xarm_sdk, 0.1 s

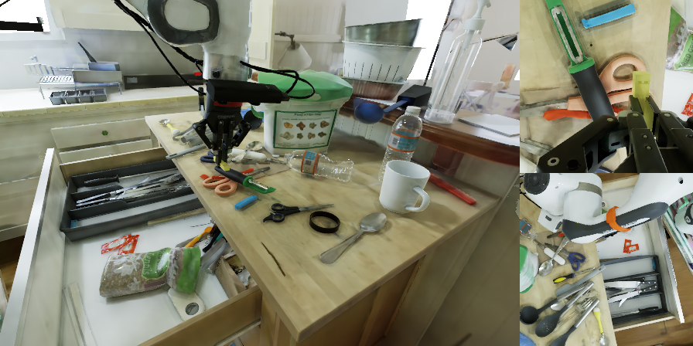R 519 -214 79, -8 1 -100, -95 31 8, 11. Camera 186 -630 330, 66 59 -47, 68 -73 4
arm.set_servo_cartesian([519.1, -214.2, 79.3, 175.2, -0.9, -107.9])
arm.set_gripper_position(103)

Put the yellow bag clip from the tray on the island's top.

arm.set_servo_cartesian([547.7, -243.4, 79.5, 174.0, -0.1, -106.6])
arm.set_gripper_position(0)
